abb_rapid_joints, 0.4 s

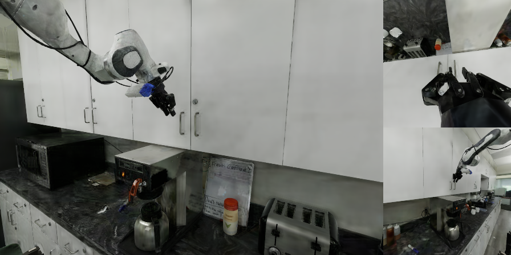R joints -2 -2 4 -117 -6 150 7, 678 17 635, 57 -4 -82, 5 100 -1, 37. Camera 111 -585 688, 76 64 -14, 64 -76 1
MoveAbsJ [-2.3,-2.3,4.2,-116.9,-5.6,149.6,6.9], vmax, fine, tool0;
g_MoveTo 36.9;

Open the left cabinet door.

MoveAbsJ [-2.6,-1.5,4.2,-115.9,-4.8,149.7,6.6], vmax, fine, tool0;
g_MoveTo 36.8;
